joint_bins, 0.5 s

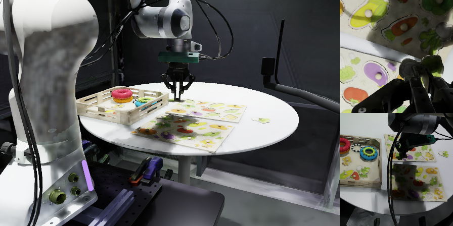R joints -5 27 1 -118 -2 141 -16, 587 -27 82, -3 2 -100, -27 96 2, 12. Camera -346 -408 371, 86 38 -33, 40 -92 0

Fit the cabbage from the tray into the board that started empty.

131 140 111 142 138 127 182 0
